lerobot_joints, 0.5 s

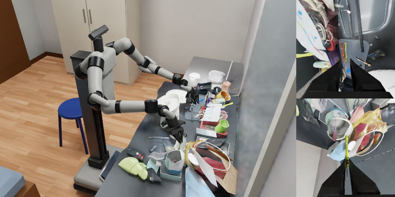R joints -40 47 -19 -87 -60 -37 -68, 610 -326 260, 47 -17 -86, 60 78 17, 9. L joints -21 36 -22 -83 -54 10 -54, 591 318 63, 47 9 -88, -88 8 -47, 23. Camera 768 -1210 1123, -29 77 -56, 94 35 0
{"right_j1.pos": -40.4, "right_j2.pos": 46.7, "right_j3.pos": -18.9, "right_j4.pos": -86.5, "right_j5.pos": -60.1, "right_j6.pos": -36.7, "right_j7.pos": -68.1, "right_grip.pos": 10, "left_j1.pos": -21.0, "left_j2.pos": 35.9, "left_j3.pos": -21.7, "left_j4.pos": -83.1, "left_j5.pos": -53.7, "left_j6.pos": 10.3, "left_j7.pos": -53.8, "left_grip.pos": 25}

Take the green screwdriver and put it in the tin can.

{"right_j1.pos": -40.4, "right_j2.pos": 46.7, "right_j3.pos": -18.9, "right_j4.pos": -86.5, "right_j5.pos": -60.1, "right_j6.pos": -36.7, "right_j7.pos": -68.1, "right_grip.pos": 3, "left_j1.pos": -20.8, "left_j2.pos": 34.5, "left_j3.pos": -21.2, "left_j4.pos": -81.6, "left_j5.pos": -54.4, "left_j6.pos": 10.4, "left_j7.pos": -53.2, "left_grip.pos": 24}
